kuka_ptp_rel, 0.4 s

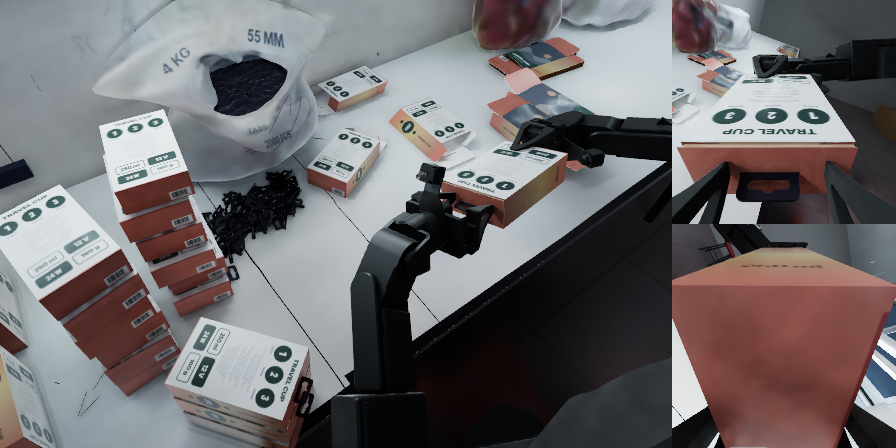R joints -38 57 59 -81 15 -2 -72, 402 -227 281, -1 100 6, 32 -5 95, 55. L joints 20 -14 -29 101 64 -33 -50, 360 -52 312, 11 -99 -12, -94 -14 31, 67. Camera 77 399 832, 54 -37 -75, -58 -82 -1

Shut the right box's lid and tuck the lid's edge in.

R: GRIP(50.0)
L: PTP_REL {A1 0.05, A2 0.04, A3 -0.07, A4 -0.04, A5 -0.02, A6 0.04, A7 0.03}
L: GRIP(66.9)
